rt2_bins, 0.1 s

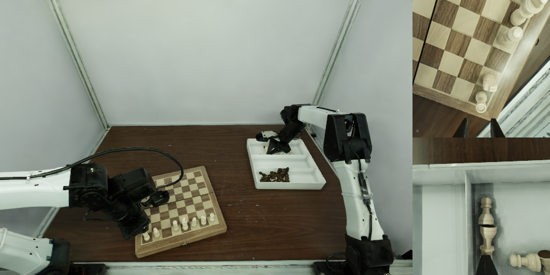R 474 -284 32, 1 46 -89, 100 -4 -1, 0. L 103 192 99, 14 -18 -97, -79 -61 0, 22. Camera -177 6 656, 78 0 -63, -1 -100 -1

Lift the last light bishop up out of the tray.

0 128 128 126 128 128 128 255 128 128 128 128 128 128 196
